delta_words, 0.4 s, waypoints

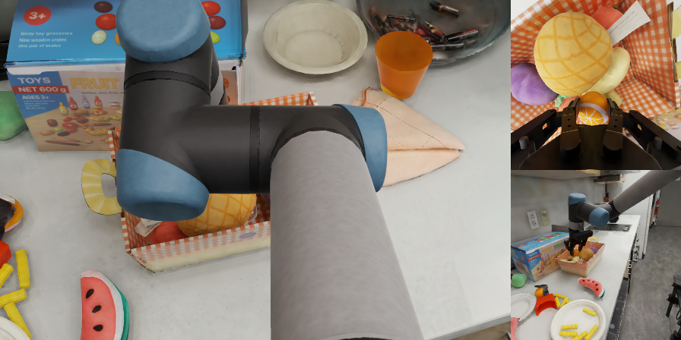R -60 682 506, 7 96 25, -97 1 25, 42. Camera 775, 0 82 57, 100 0 0

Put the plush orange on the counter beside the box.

R right 1 up 7 near 2 tipnear 1 close 41
